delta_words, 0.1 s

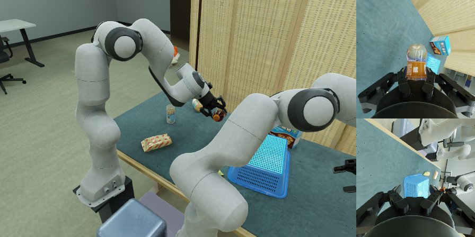R 579 631 533, -70 64 33, -57 -77 27, 85. L 223 660 993, 63 77 -8, 76 -64 -10, 54. Camera 856, 0 57 82, 100 -1 0

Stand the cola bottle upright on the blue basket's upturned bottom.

R right 0 tipaway 0 open 1 L right 52 up 11 near 19 tipnear 14 ccw 10 tipright 3 close 40
